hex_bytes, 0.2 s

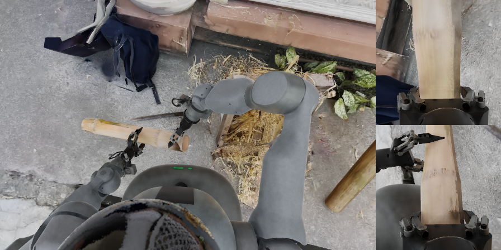R -68 1006 177, -45 78 -43, 41 61 68, 77. L -216 1063 221, 31 60 74, 9 76 -65, 77. Camera 1239, 0 97 25, 100 0 0

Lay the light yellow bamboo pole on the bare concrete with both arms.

7FE842865806806805A177CE85B843800800800A0A
